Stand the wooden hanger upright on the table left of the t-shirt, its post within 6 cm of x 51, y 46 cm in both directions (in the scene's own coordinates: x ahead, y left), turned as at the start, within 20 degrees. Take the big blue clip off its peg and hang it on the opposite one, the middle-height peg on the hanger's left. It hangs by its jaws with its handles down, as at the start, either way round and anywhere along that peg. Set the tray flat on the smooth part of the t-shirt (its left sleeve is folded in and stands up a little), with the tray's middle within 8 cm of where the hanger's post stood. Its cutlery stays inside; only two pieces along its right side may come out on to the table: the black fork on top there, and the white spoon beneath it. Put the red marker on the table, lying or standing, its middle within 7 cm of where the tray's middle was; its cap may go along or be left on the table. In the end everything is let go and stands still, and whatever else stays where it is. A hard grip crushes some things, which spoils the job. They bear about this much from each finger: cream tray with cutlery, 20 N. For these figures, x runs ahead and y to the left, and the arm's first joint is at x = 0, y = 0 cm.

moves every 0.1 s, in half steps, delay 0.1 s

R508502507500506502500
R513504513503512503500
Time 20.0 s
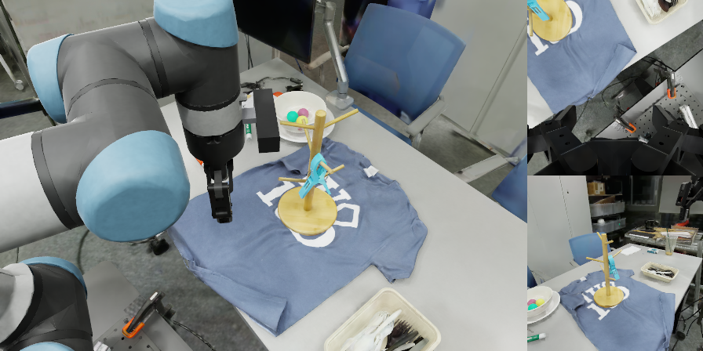C548 R491617341502600503509503400085

R534508533504528507500
R554514551507542511500
R583520580510564516500
R606526601513582520500
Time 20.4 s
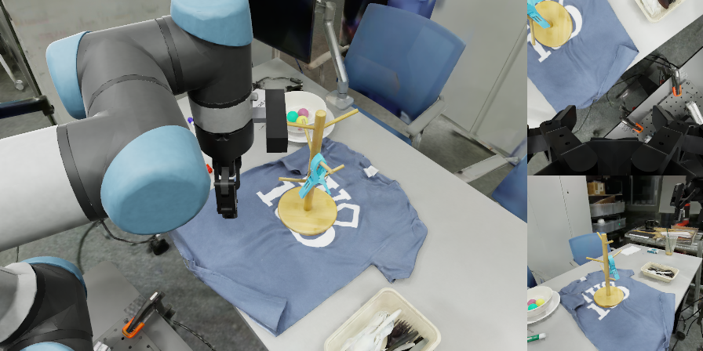C548 R495618344499600504499504400085

R625530622514598526500
R638534633516608527500
R646536642517614529500
R649538645517618531500
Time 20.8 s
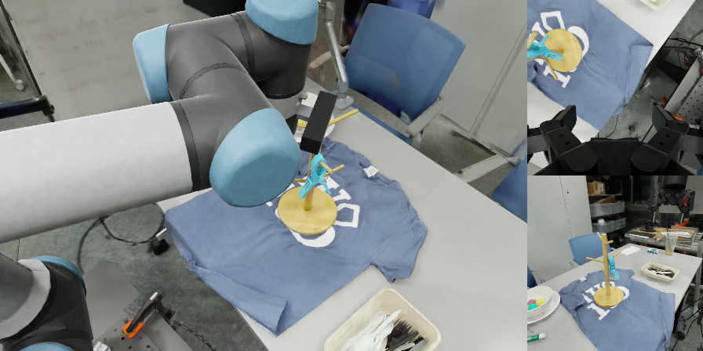C548 R509621358493599512461508408085

R649538645517618531500
R648538643517616531500
R633534628516604527500
R619530613514592526500
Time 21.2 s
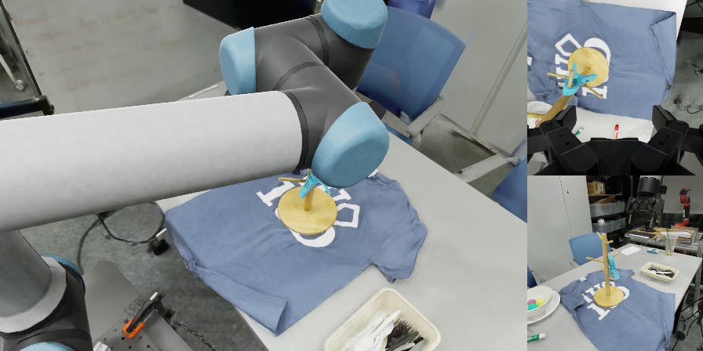C548 R527625375490597523421507439085

R591524588511570520500
R568520567507552515500
R542514542504534509500
R524510525503520505500
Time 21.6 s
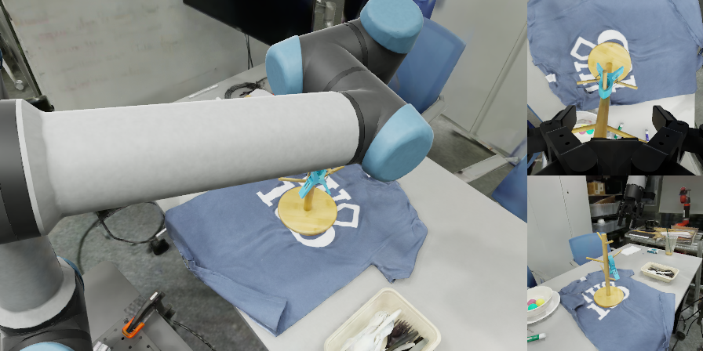C548 R539628387491594531405501467085

R511506514501510504500
R506504507
R501504504
R500504502
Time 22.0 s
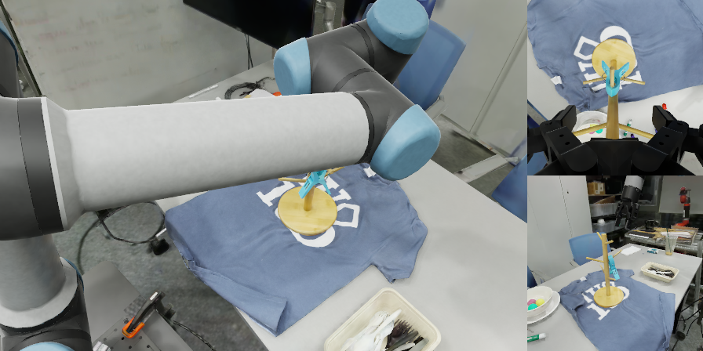C548 R542628389491594533404500473085

hold
hold
hold
hold
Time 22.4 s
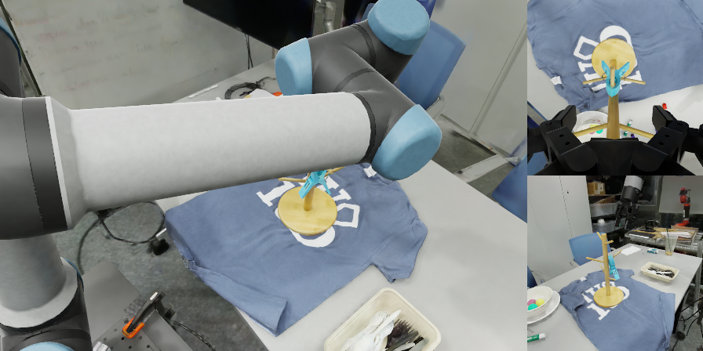C548 R542629389491594533404500474085

hold
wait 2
R499510504500500500471
R498522511500500500471
R497556525500500500471
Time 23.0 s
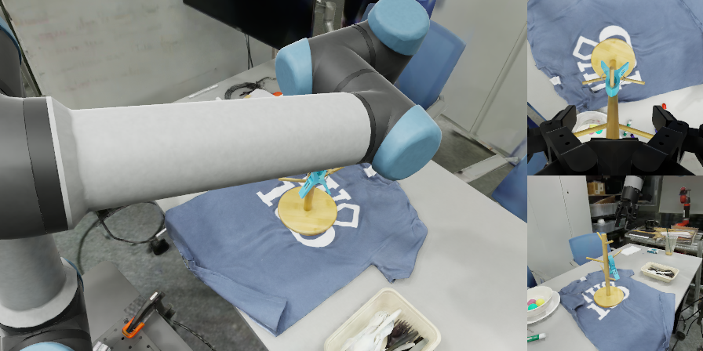C548 R542629389490594533404499474085

R496588538
R494616546500500500479
R491636551500500500493
R489644552
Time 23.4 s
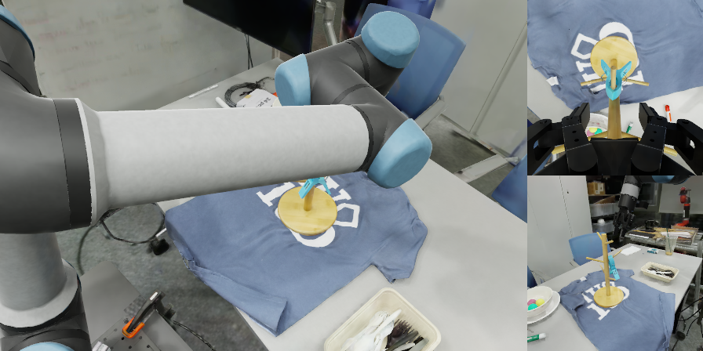C548 R541638393490594533404499473056

R487648552
R487630544
R488612538
R490590529
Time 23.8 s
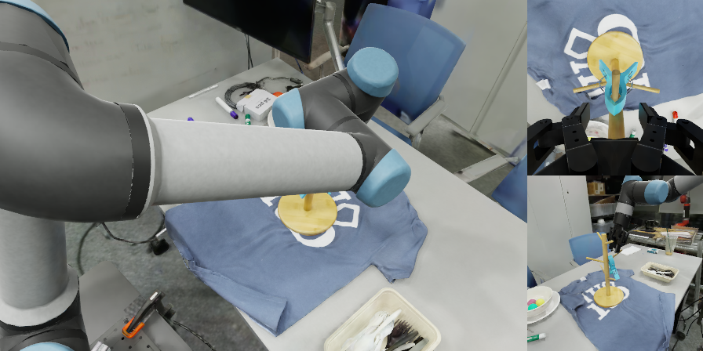C548 R540654399490594533404500473056

R491572523
R493550514
R495532507
R497520503
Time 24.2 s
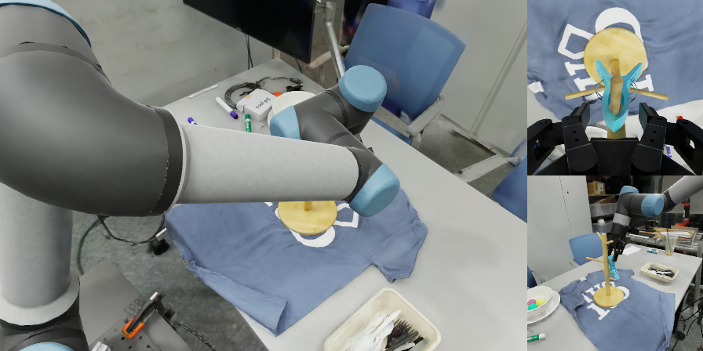C548 R539663403490594533404500473056

R498512500
R498506498500500500460
R500500498500500500460
R500496498500500500460
